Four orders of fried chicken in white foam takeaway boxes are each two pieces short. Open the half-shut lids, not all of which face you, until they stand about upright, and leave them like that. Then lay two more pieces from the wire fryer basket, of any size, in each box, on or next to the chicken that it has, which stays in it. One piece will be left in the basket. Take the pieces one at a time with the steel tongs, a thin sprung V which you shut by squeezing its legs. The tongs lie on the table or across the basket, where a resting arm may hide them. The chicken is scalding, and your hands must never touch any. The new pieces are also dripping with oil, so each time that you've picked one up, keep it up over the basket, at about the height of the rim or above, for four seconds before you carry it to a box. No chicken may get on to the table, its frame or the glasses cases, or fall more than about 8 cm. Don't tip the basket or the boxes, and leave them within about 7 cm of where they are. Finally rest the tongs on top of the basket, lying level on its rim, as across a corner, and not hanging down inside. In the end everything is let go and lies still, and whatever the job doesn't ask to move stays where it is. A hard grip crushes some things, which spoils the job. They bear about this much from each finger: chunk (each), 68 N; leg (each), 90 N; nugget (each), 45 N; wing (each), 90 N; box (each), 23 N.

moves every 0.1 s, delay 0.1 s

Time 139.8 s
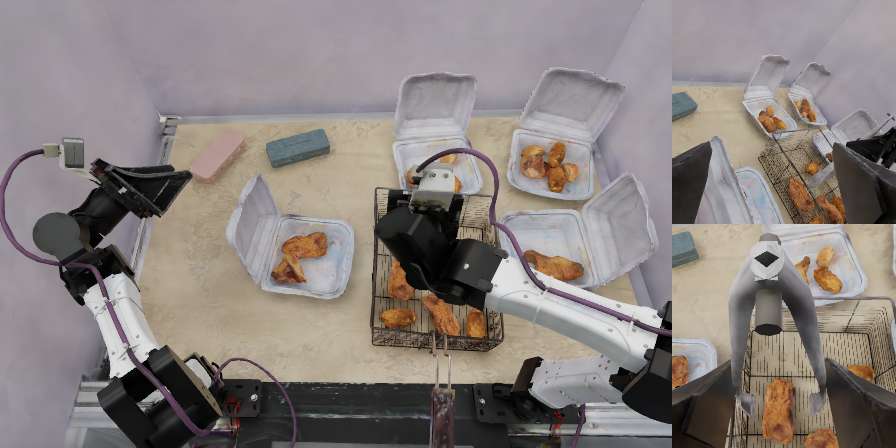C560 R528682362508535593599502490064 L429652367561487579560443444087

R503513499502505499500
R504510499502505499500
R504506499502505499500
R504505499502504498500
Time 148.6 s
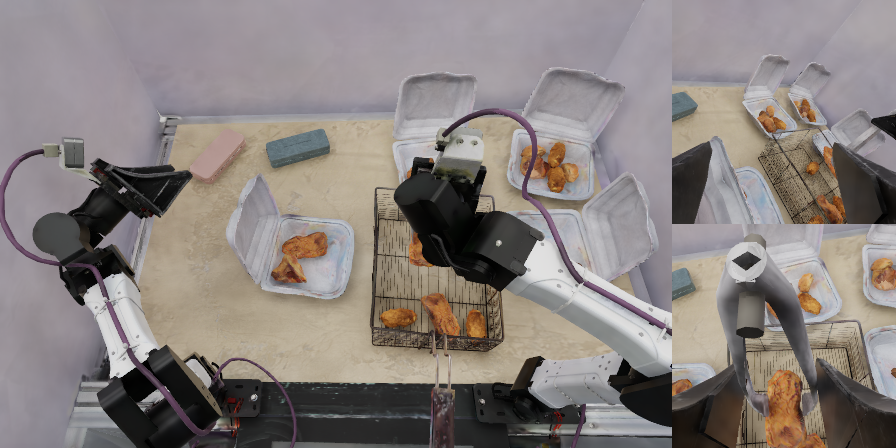C560 R536663364514533593599503484051 L429652367561487579560443444087

R498504501
R499504501
R499504501
R499504501
R499504501
R499504501
R499503501
R499503501
R499503501
R499503500
hold
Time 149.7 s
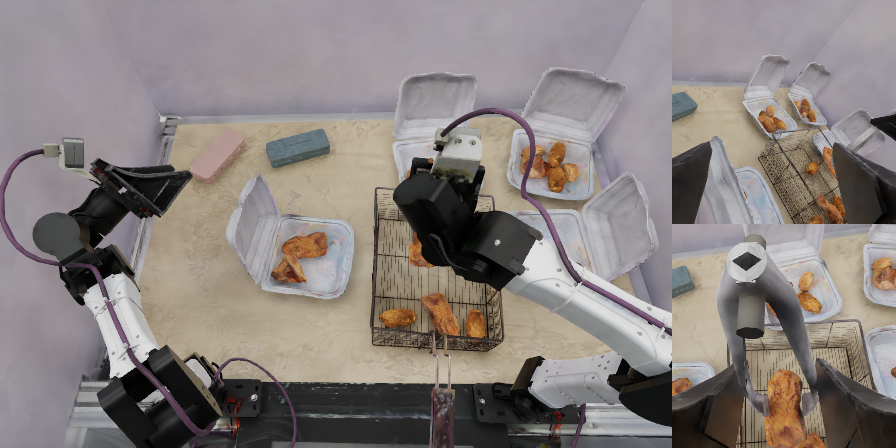C560 R535663364514533593599503484051 L429652367561487579560443444087

hold
hold
hold
hold
hold
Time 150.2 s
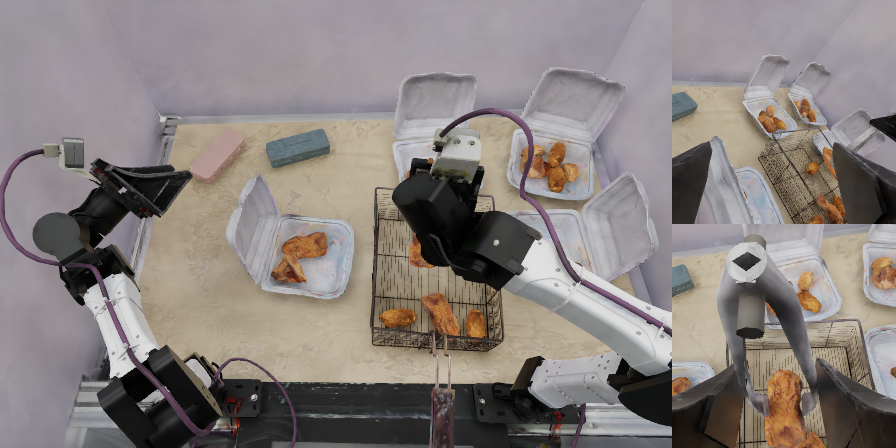C560 R535664364514533593599502484051 L429652367561487579560443444087

hold
hold
hold
hold
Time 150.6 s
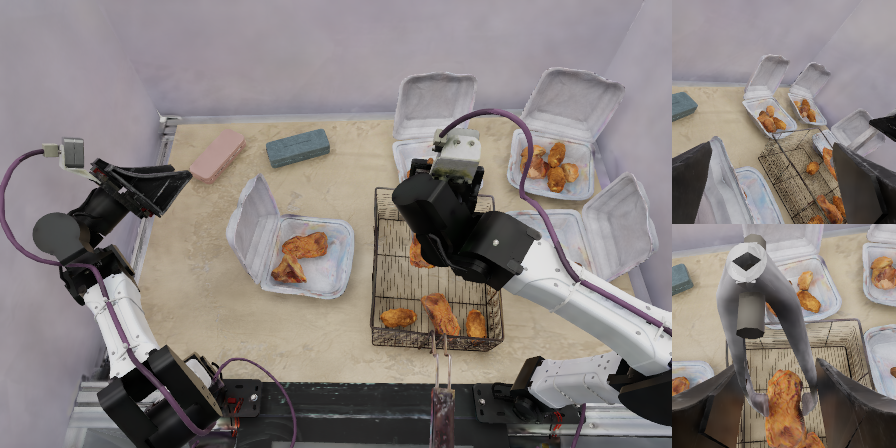C560 R535664364514534593599502484051 L429652367561487579560443444087

hold
hold
hold
hold
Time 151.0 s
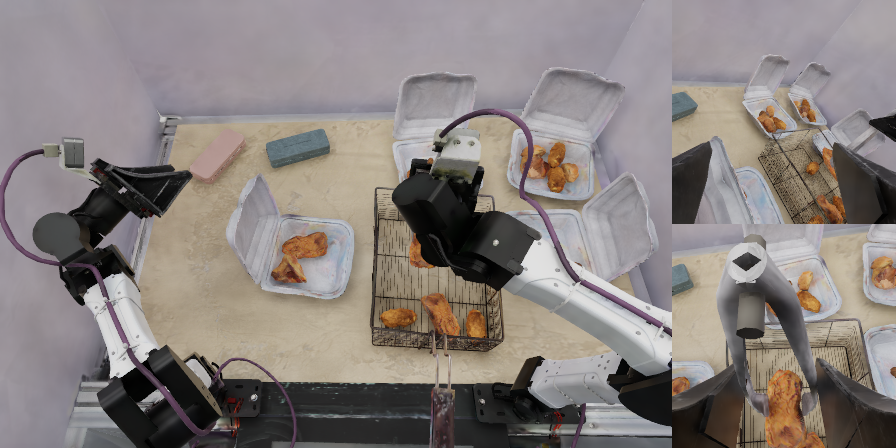C560 R535664364514534593599502484051 L429652367561487579560443444087

hold
hold
hold
hold
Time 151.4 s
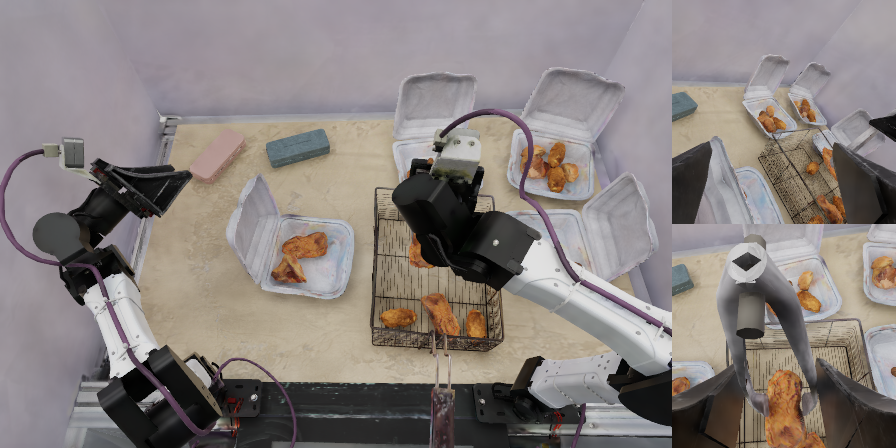C560 R535664364514534593599503484051 L429652367561487579560443444087

hold
hold
hold
hold
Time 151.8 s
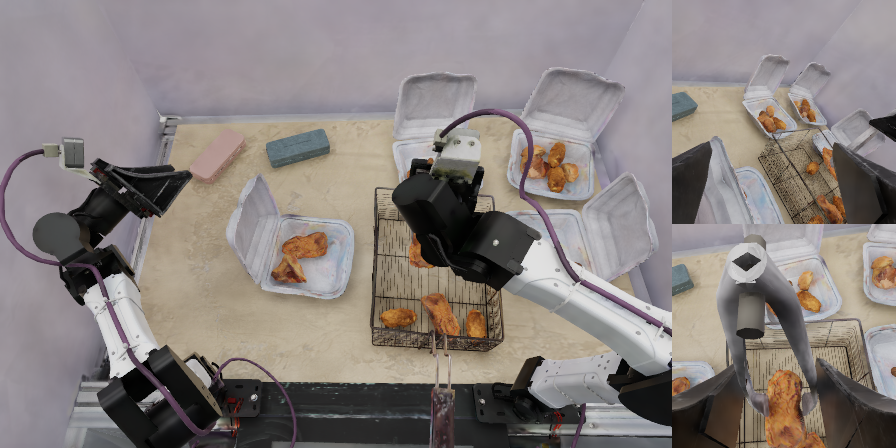C560 R535664364514534593599503484051 L429652367561487579560443444087

hold
hold
hold
hold
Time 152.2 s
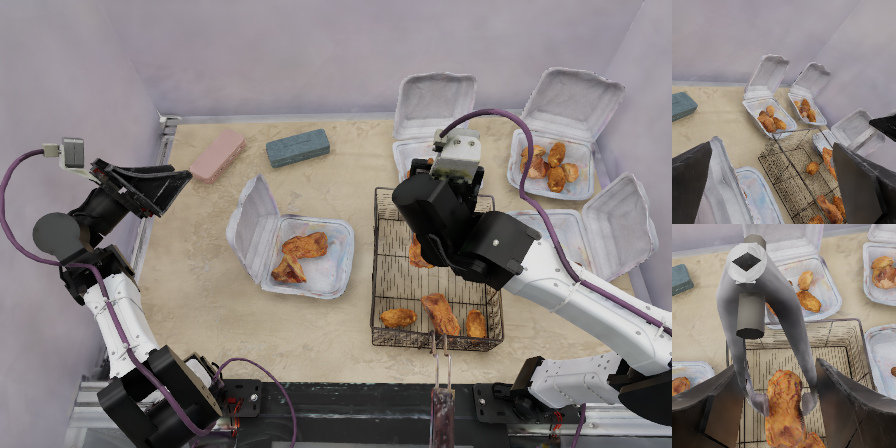C560 R535664364514534593599503484051 L429652367561487579560443444087

hold
hold
hold
hold
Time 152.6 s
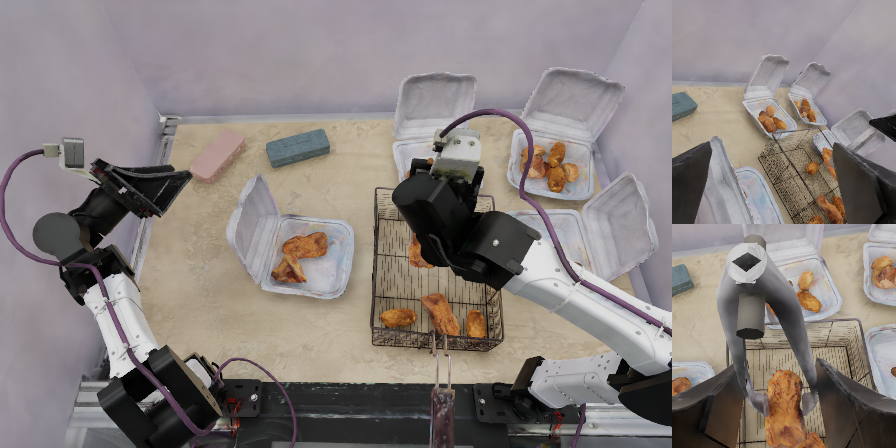C560 R535664364514533593599503484051 L429652367561487579560443444087

hold
hold
hold
hold
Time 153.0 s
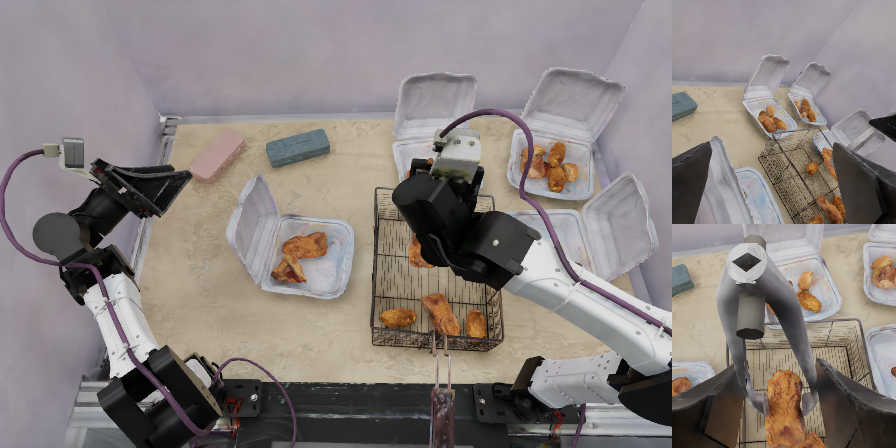C560 R535664364514533593599503484051 L429652367561487579560443444087

hold
hold
hold
hold
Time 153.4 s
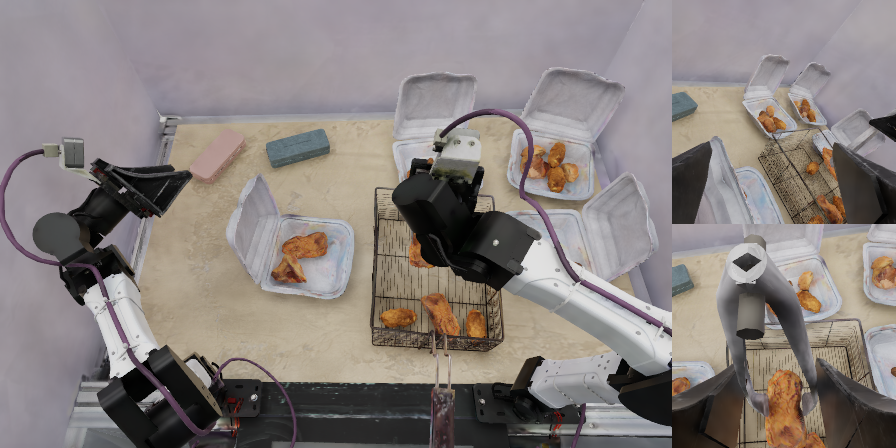C560 R535664364514533593599503484051 L429652367561487579560443444087

hold
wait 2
R492498500500498500490
R485496500501495500490
R470494501501491501490
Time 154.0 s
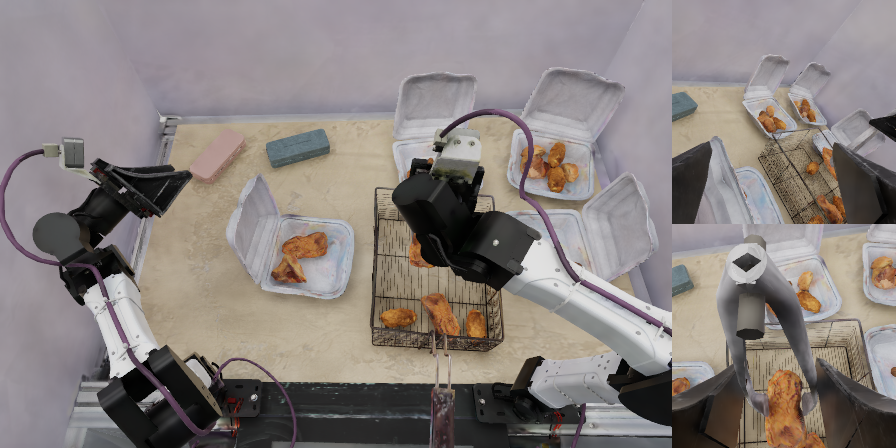C560 R535664364514533593599503484051 L429652367561487579560443444087

R457491501501486501490
R458491501501486501490
R453489501501484502490
R450486500502482504490
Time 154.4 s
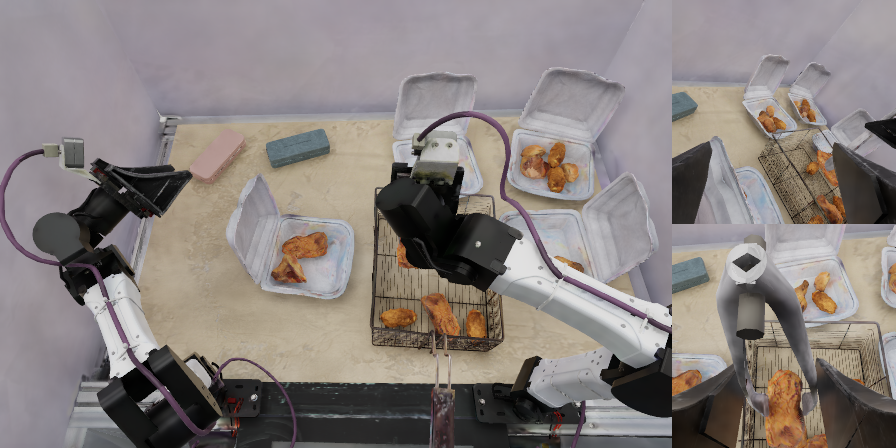C560 R527665364507533594600501492051 L429652367561487579560443444087

R443485500502479505490
R451487500502482505490
R449490499502481504490
R447491499502480504490
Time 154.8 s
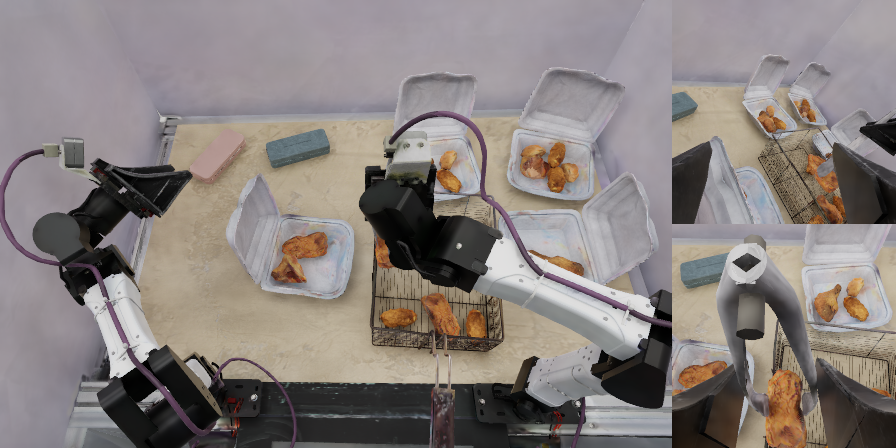C560 R515665364494532594600502506051 L429652367561487579560443444087

R441492498503477504490
R451491498502481505490
R451495497503480505490
R451500497503479505490
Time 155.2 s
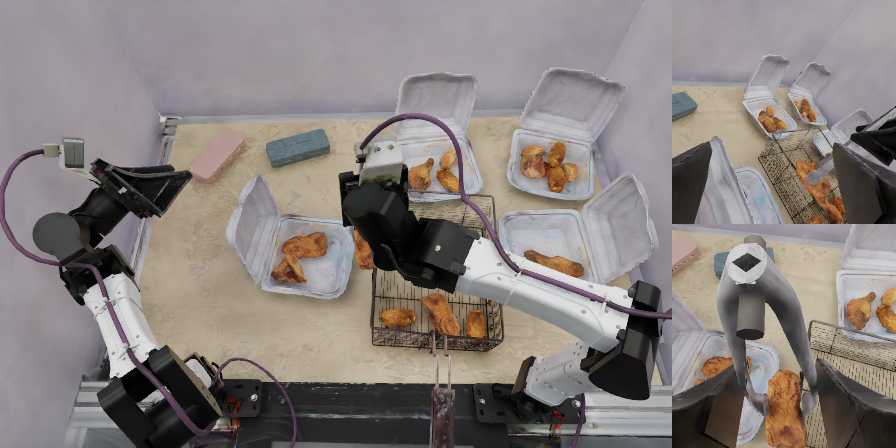C560 R504667365482532593598502518051 L429652367561487579560443444087

R446506496504477504490
R444519495503476503490
R444527494503475501490
R452522494503478502490
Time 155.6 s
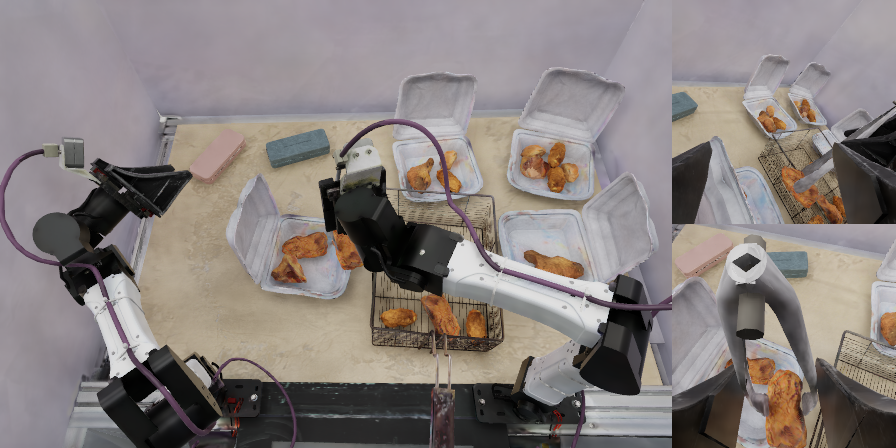C560 R494672365469530590595503531051 L429652367561487579560443444087

R457519494503479504490
R461517494504480505490
R468521494504483506490
R473525495504487505490
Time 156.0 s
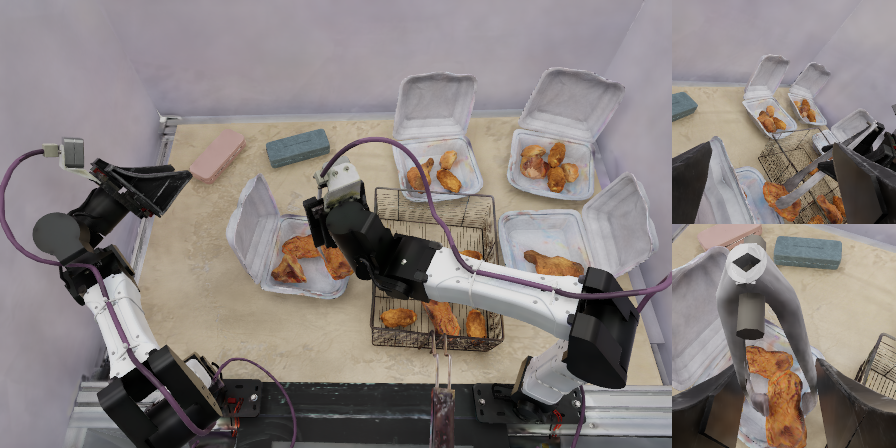C560 R486682364458531585590502543051 L429652367561487579560443444087

R479521496503490505490
R481512497503492505490
R482498497503492506490
R483491497503492506490
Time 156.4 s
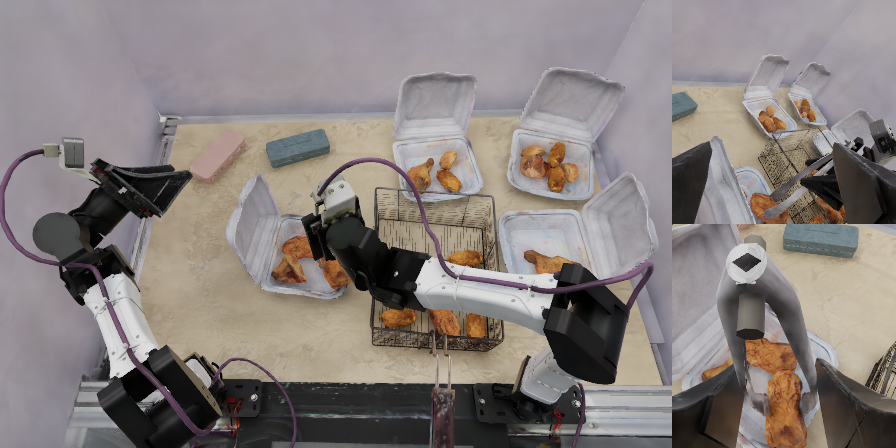C560 R484693364455531584588501547051 L429652367561487579560443444087

R485490496502492505514
R486492496502493504510
R487494496502493503509
R488497495501493502500
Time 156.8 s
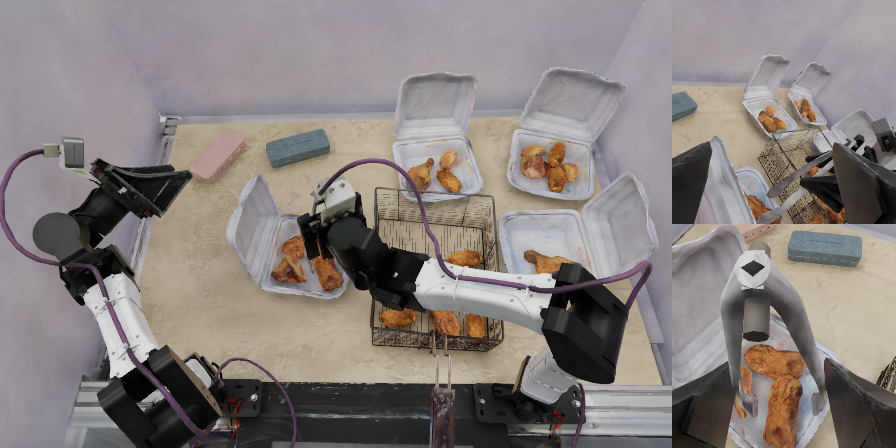C560 R483690364453526584588504547063 L429652367561487579560443444087

R490501495500493500500
R493503495499495499500
R496494496499497498500
R498484498
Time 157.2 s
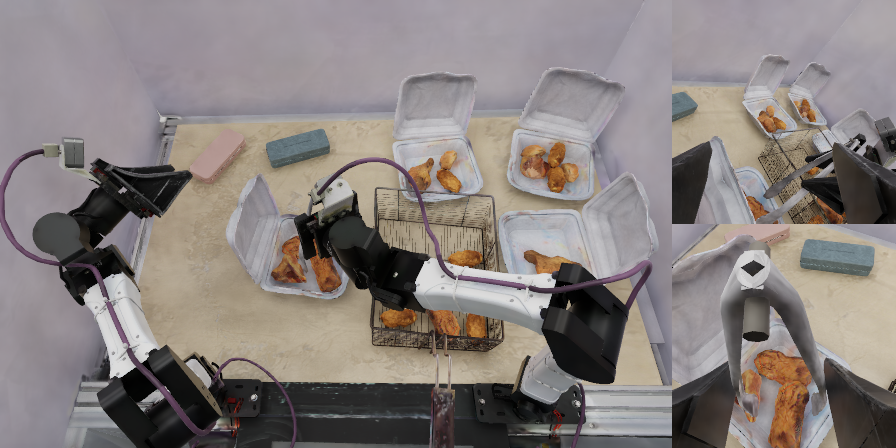C560 R481689364449525582586505552063 L429652367561487579560443444087

R502466497
R506449497
R522440490499501499500
R539437483498502497500
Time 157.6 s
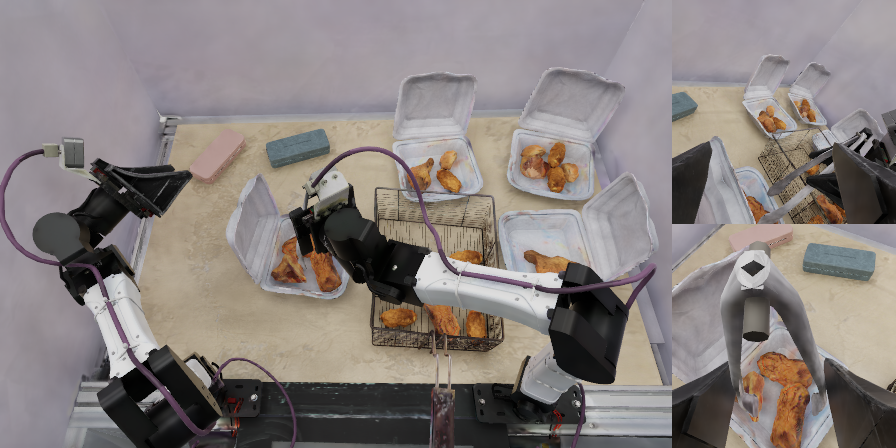C560 R480681364448526581585505553063 L429652367561487579560443444087

R550448479497503496500
R553459479496504496500
R553474480496505495500
R540490487495505494500
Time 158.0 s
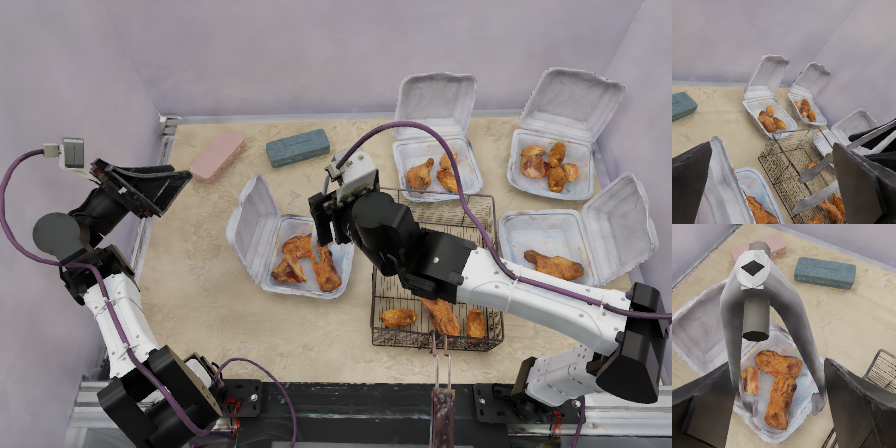C560 R491666358448526581585505553063 L429652367561487579560443444087

R541495488495505494500
R545496488495506495500
R553494485496507495500
R545493487497506497500
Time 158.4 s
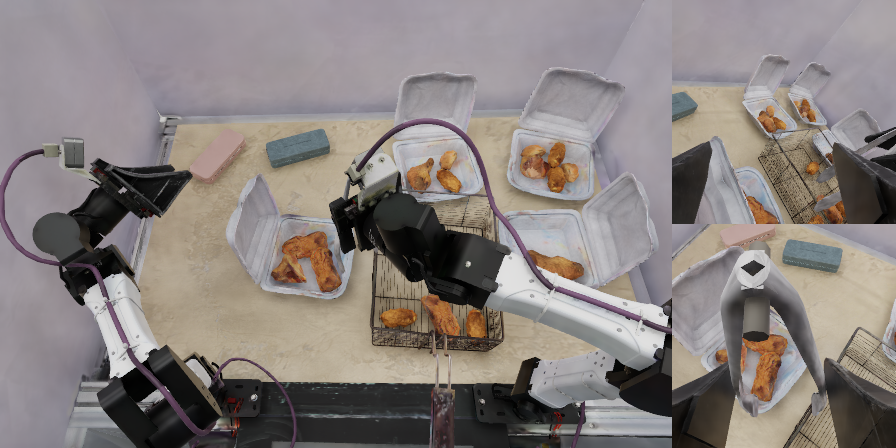C560 R501663353450531581585502552063 L429652367561487579560443444087

R548498488496507497500
R549508489495507494500
R554515488493508492500
R546513490494507493500
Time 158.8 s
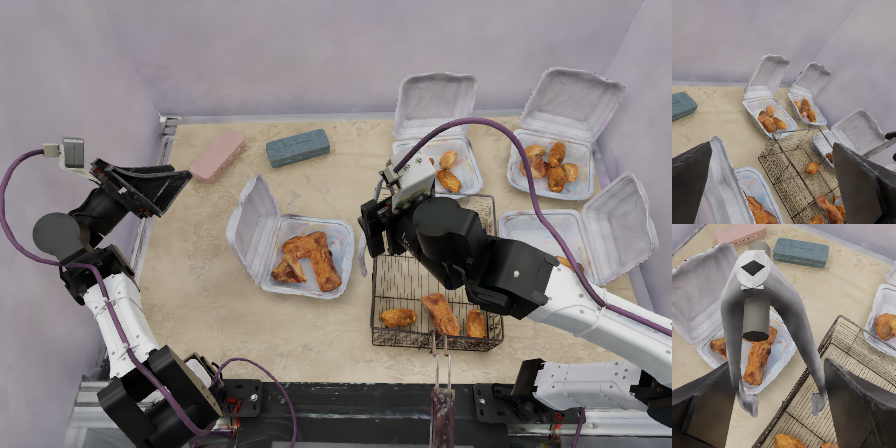C560 R512660348452532581586501551063 L429652367561487579560443444087

R546513489495507494500
R547517488495507494500
R549522488494507493500
R549528488494507494500
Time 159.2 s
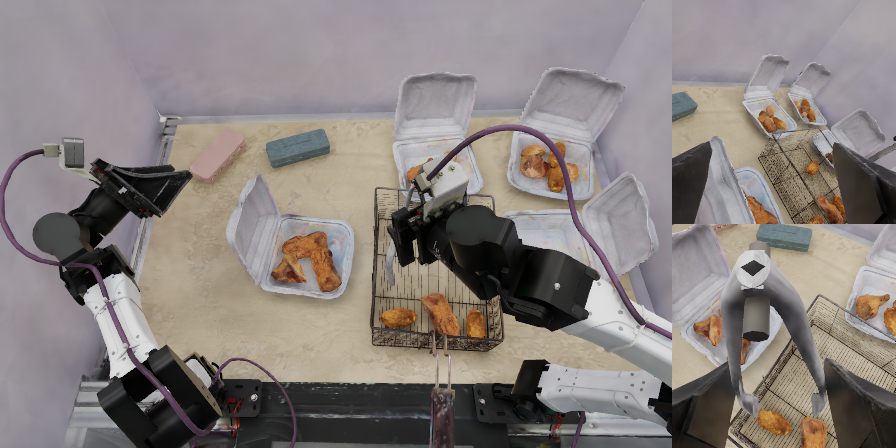C560 R524661345455535582588500548063 L429652367561487579560443444087

R545534490494506495500
R534548493495504495500
R524553495495503495500
R515549498496502496500
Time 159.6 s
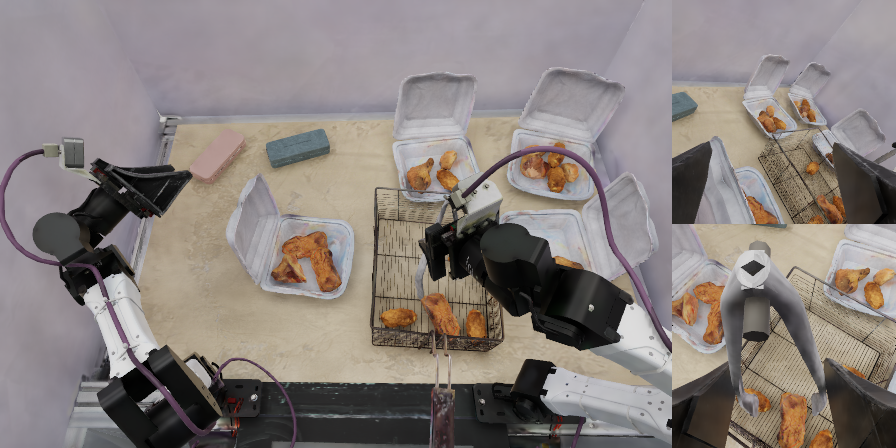C560 R534670342459538583589499545063 L429652367561487579560443444087

R507530501
R505519503
R504514503501502502500
R505516502501502502500
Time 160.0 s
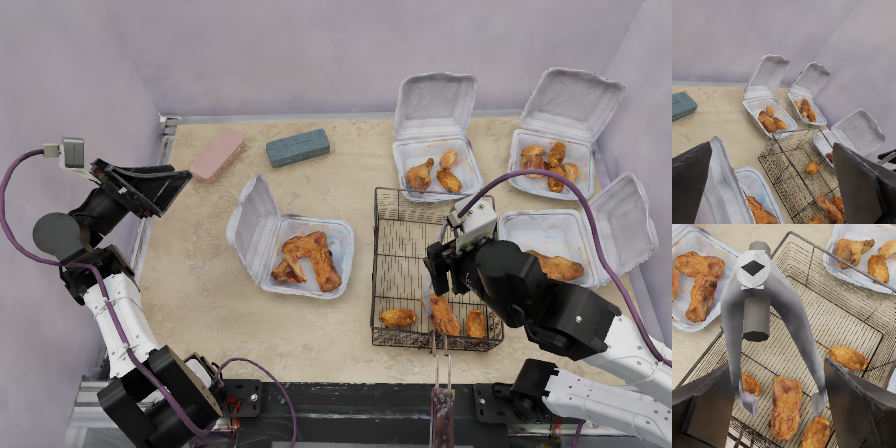C560 R536682341460542581589498545063 L429652367561487579560443444087

R506516502
R506513503
R505508503
R505507503
